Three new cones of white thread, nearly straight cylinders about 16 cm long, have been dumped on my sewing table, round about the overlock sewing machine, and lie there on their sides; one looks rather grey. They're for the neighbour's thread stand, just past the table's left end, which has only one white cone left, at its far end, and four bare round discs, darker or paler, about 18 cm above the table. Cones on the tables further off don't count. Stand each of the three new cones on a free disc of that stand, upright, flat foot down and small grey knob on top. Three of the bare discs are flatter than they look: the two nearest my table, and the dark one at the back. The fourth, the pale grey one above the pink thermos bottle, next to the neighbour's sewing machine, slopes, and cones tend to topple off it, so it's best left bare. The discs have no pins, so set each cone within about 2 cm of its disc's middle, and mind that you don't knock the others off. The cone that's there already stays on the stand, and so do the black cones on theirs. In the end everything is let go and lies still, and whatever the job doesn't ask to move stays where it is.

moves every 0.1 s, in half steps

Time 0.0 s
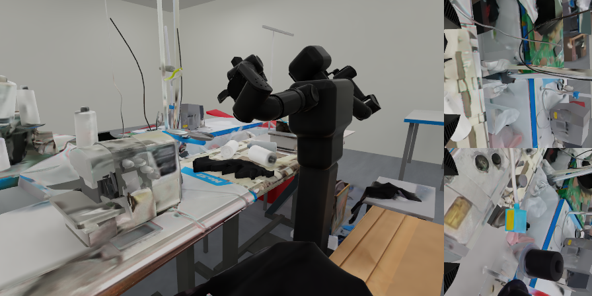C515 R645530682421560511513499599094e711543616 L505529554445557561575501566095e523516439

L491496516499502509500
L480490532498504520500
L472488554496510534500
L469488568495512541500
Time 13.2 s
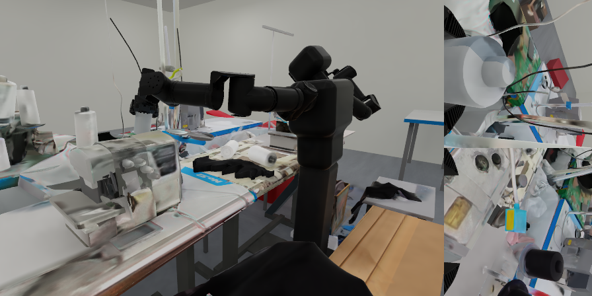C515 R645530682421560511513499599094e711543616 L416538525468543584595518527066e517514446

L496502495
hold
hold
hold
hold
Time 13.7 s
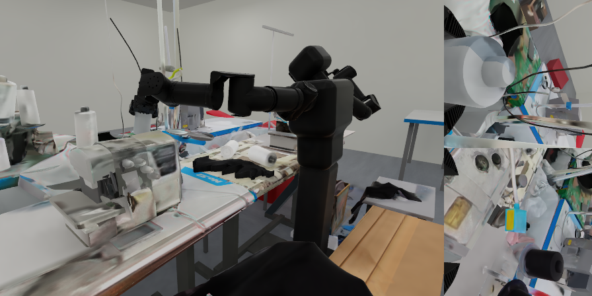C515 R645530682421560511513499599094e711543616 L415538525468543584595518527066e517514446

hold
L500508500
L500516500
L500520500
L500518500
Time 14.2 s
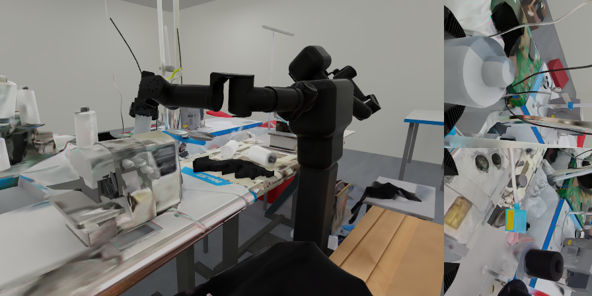C515 R645530682421560511513499599094e711543616 L415541525468543584595518527066e517515446

L500512500
L500508500
L500504500500498500529
L500502500500498500529
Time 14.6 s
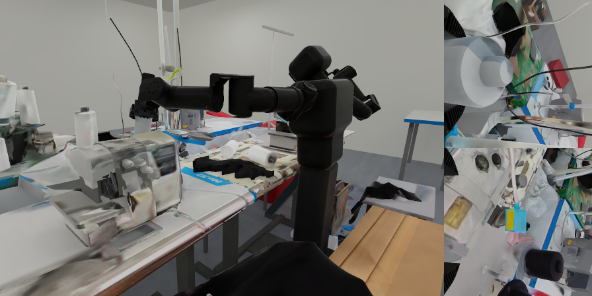C515 R645530682421560511513499599094e711543616 L415543525467543584594519527074e518515446

L500500500500500500526
L500500500500500500514
hold
hold
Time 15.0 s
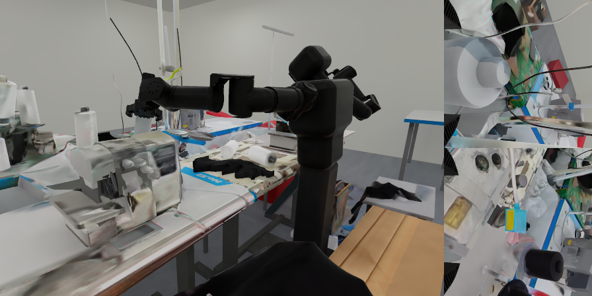C515 R645530682421560511513499599094e711543616 L415542525467543584594519527095e518515445

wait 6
L506492485
L512484469
L522468445
L531458432500502503500
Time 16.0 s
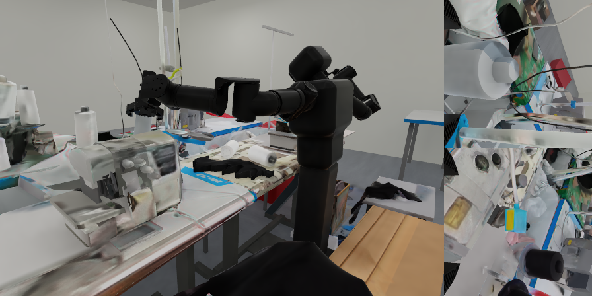C515 R645530682421560511513499599094e711543616 L419540517468544584595518527095e522519441

L564462437498516516500
L597472453495530528500
L610486490491538533500
L610488524487540535500
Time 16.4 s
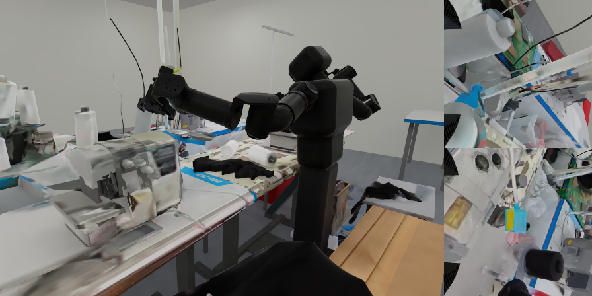C515 R645530682421560511513499599094e711543616 L438536510478544587593537505095e532529433

L610496549485542536500
L608504555484540533500
L606512558484540530500
L606512561485542531500
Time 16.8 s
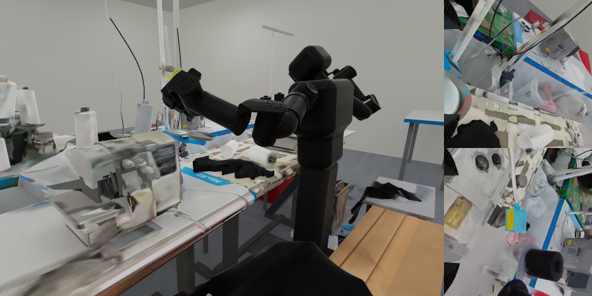C515 R645530682421560511513499599094e711543616 L459537521491550586578557475095e537534431

L605518560484542533500
L606524558482542532500
L607528556484542530500
L605534552486542530500
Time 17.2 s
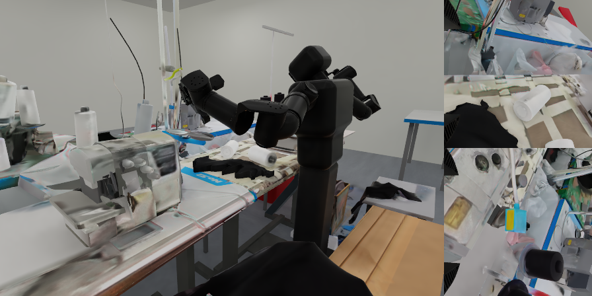C515 R645530682421560511513499599094e711543616 L480542533503559580552568448095e537535430

L604542547485544531500
L604546544485544531500
L603550538485544531500
L603552534485544531500
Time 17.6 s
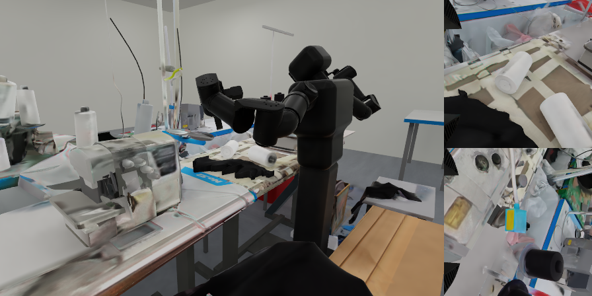C515 R645530682421560511513499599094e711543616 L501551541512569571517570430095e536533431

L602554528486546530500
L602556526486548530500
L600558522486548530500
L599556519488548528500
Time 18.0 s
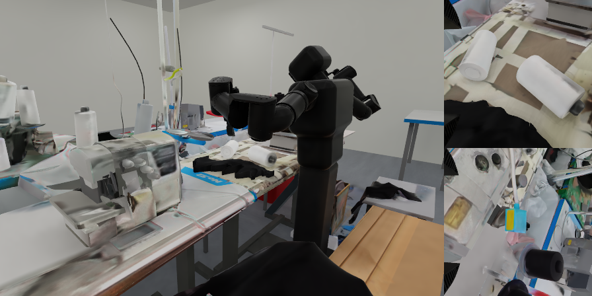C515 R645530682421560511513499599094e711543616 L520562547517578560477562425095e531529434

L597556515488548528500
L597556512489548529500
L597556508490550527500
L595556504490552527500
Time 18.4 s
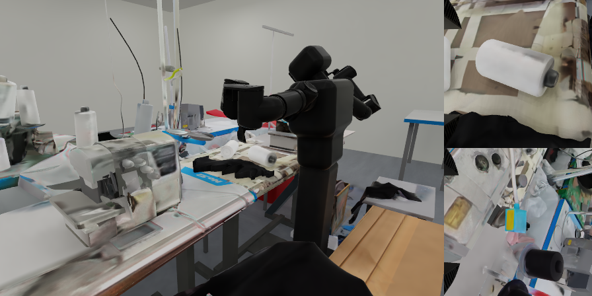C515 R645530682421560511513499599094e711543616 L539573550518586549441549435095e523522440

L582550499493546524500
L571544497493540520500
L554534497495530514500
L542526496497522510500
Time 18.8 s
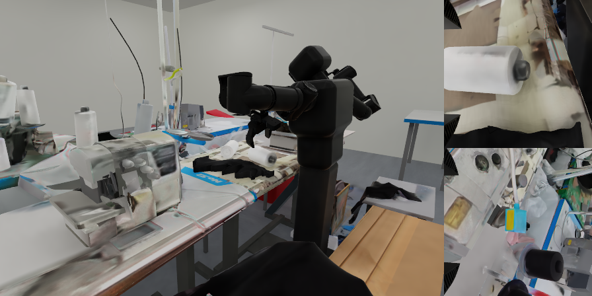C515 R645530682421560511513499599094e711543616 L551581550517589541421537452095e516513448

L521514498498510506500
L510504497
hold
hold
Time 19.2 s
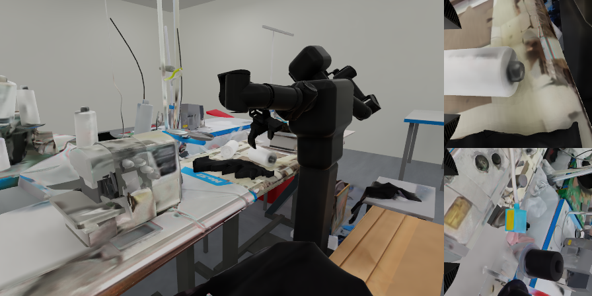C515 R645530682421560511513499599094e711543616 L553582549517590540419536454095e515512450

hold
L504518505
L507536515502498501500
L514558522501496498500
L520572527501496498500
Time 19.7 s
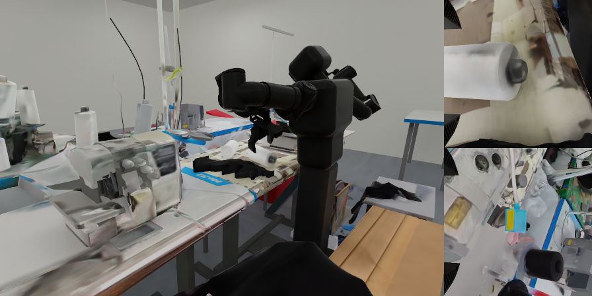C515 R645530682421560511513499599094e711543616 L554589554514589543419536453095e512512455

L519572521
L520564517
L511546515
L507534510
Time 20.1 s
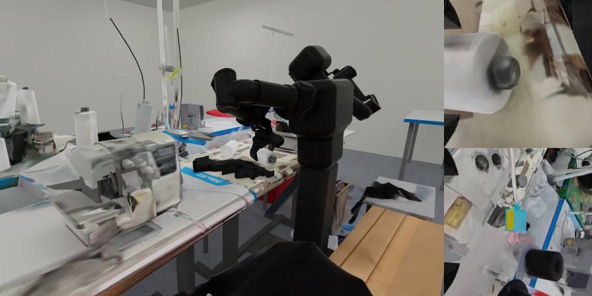C515 R645530682421560511513499599094e711543616 L557600558515589543420536453095e507512465

L502518504498500499460
L500508500498500499460
L498502499500500500460
L500500497500500500460
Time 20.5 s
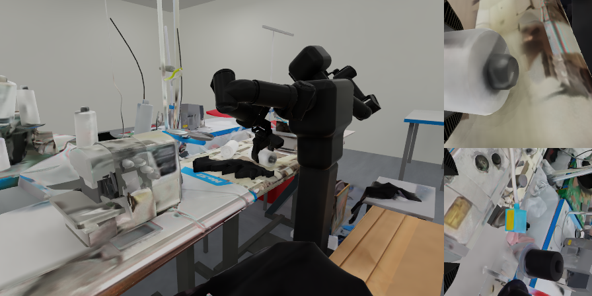C515 R645530682421560511513499599094e711543616 L557601558515589542420536452081e506512466

L498498499500498500460
L498498499500500500460
hold
hold
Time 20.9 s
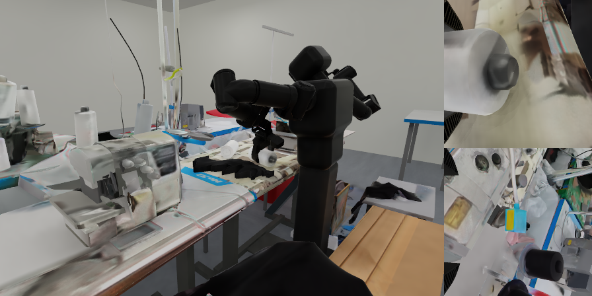C515 R645530682421560511513499599094e711543616 L557601558515589542420536452081e506512466

hold
hold
L500480500
L501462498499502502490
L480440508503486490490
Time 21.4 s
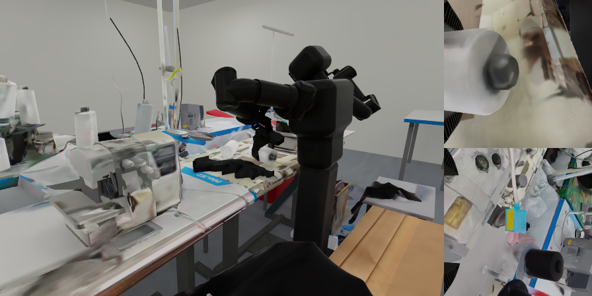C515 R645530682421560511513499599094e711543616 L557596557517590541421537451081e508511463

L457430516505470479490
L435428520510456473490
L430430516512450469490
L429432511513448468490
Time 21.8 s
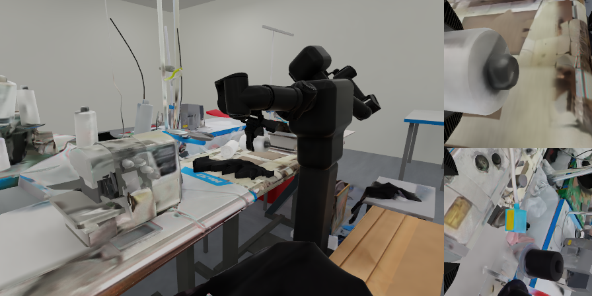C515 R645530682421560511513499599094e711543616 L546583560521583552450555433081e517516447

L428434508513450468490
L427434502514450466490
L422434499515450464490
L420434495517450466490
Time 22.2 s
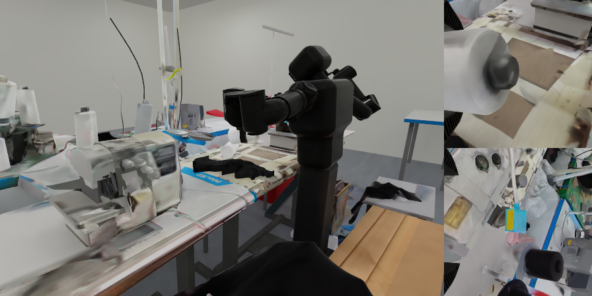C515 R645530682421560511513499599094e711543616 L531569560520572567491569428081e529527435

L420436492517452466490
L422434486518452464490
L419434482518452464490
L417434478519454462490
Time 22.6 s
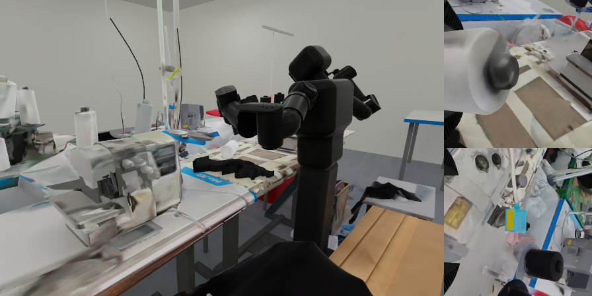C515 R645530682421560511513499599094e711543616 L516556557512558581534574442081e540536430

L417436475519456462490
L413438470521456463490
L415436467523456465490
L413438463523456465490
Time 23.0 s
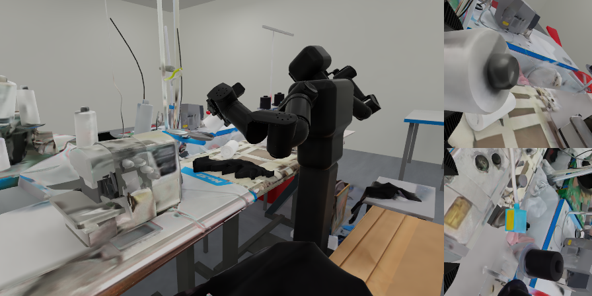C515 R645530682421560511513499599094e711543616 L499544551499543590569566469081e547542428

L415438461523458465490
L412440458524458463490
L412442455525458464490
L411450449525460464490
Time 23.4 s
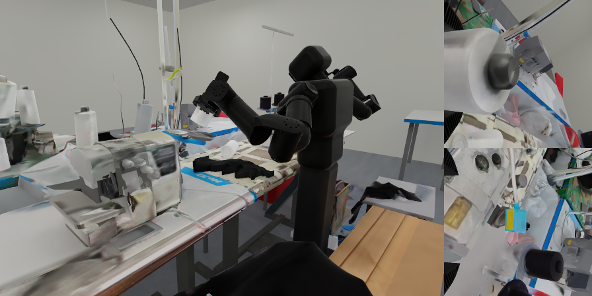C515 R645530682421560511513499599094e711543616 L481533543481530593589546503081e549546428

L413454446525460464490
L408468442525458464490
L410480441524458466490e499502502
L417498441522464469490e502502501
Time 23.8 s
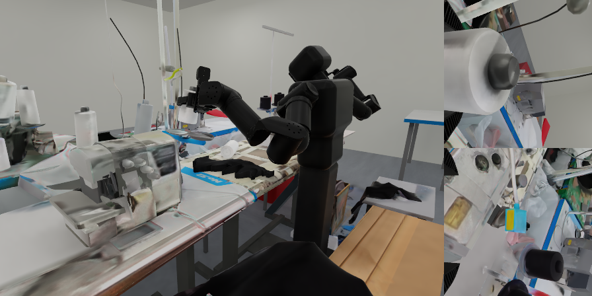C515 R645530682421560511513499599094e711543616 L463529531461521589592518536081e549548429

L424510444518468471490
L441516458515474476490
L459512471512482484490
L480506486506492492490
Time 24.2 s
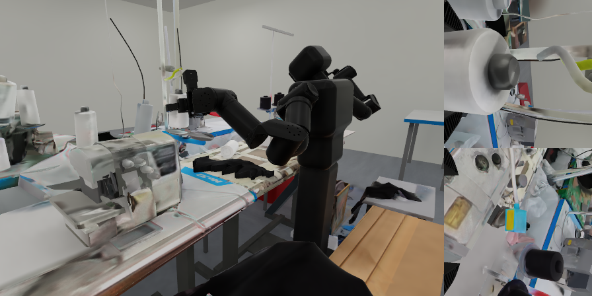C515 R645530682421560511513499599094e711543616 L452532523449520584586501552081e549549430

L493502495
hold
hold
L502496501
L502496501
L502496501
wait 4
L500508500
L500518500
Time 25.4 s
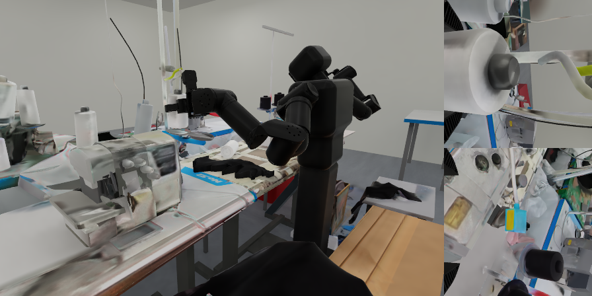C515 R645530682421560511513499599094e711543616 L452532523449520584585500552081e549550430

L501524498
L503524500
L503518500
L500514500
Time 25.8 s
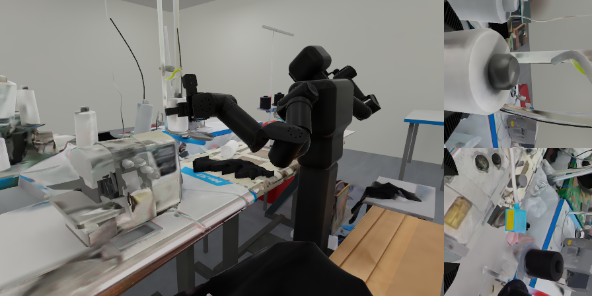C515 R645530682421560511513499599094e711543616 L452535523449520584585500552081e550551430

L500510500500500500514
L500506500500500500514
L501506498500500500513
L501508498498500499508
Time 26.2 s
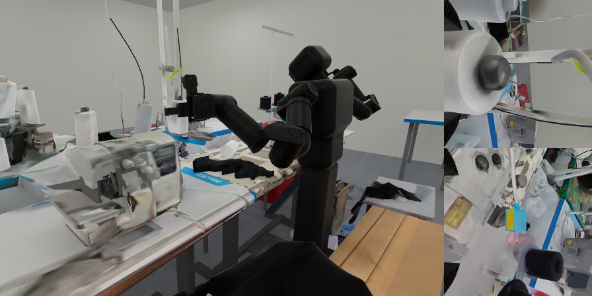C515 R645530682421560511513499599094e711543616 L452535523449519584586501552093e551551430

L501508498
L500506500
hold
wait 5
L509496484
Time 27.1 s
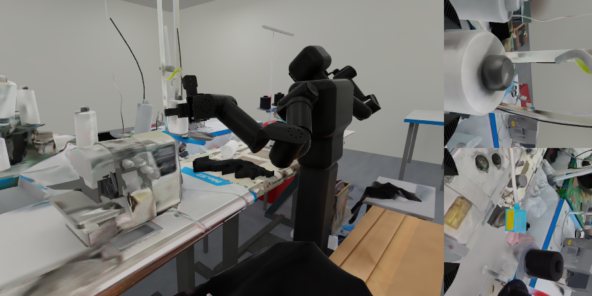C515 R645530682421560511513499599094e711543616 L453536523449520584586500552094e552551430

L519492469
L531484446
L539482435
L569502444487502494500
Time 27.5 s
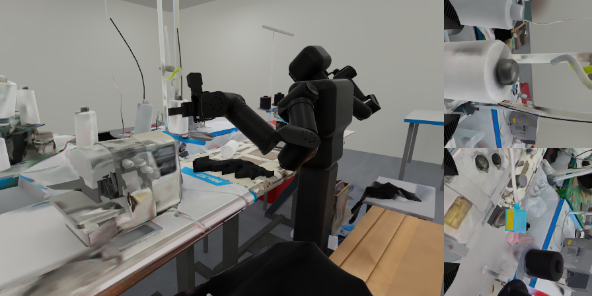C515 R645530682421560511513499599094e711543616 L460535513450522584586500551094e559552428

L601524461476506485500
L613534504467514484500
L607542536464520485500
L590544571463528486500
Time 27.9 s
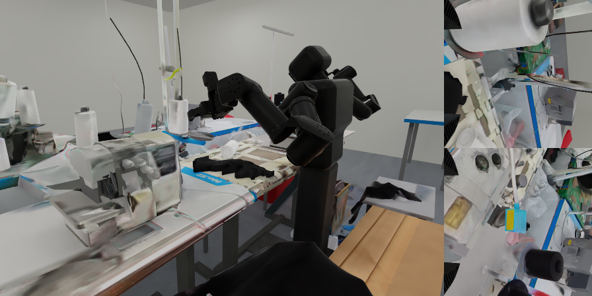C515 R645530682421560511513499599094e711543616 L481543515464546581591499541094e561546425

L570546584462530488500
L554544597461532489500
L540546602463534491500e373400530
L532546604466534493500e371396553
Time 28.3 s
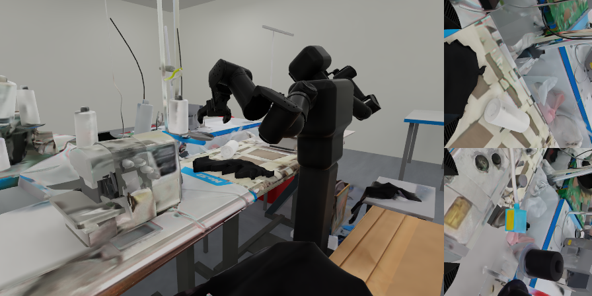C515 R645530682421560511513499599094e711543616 L492552535485569571598501519094e539529429

L529548604466532493500
L528548603466528496500
L528550603466526496500
L532552604468526497500
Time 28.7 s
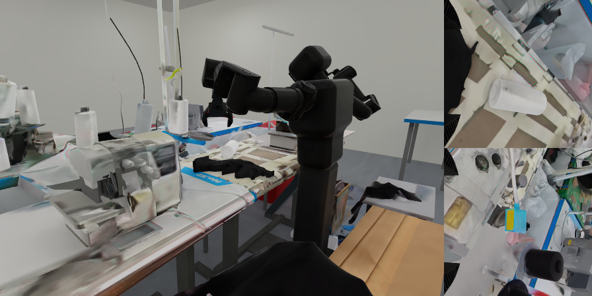C515 R645530682421560511513499599094e711543616 L498561557500584554600501499094e516510450

L532550604467524498500
L536550604468522500500
L538550603470518501500
L538552598472516502500
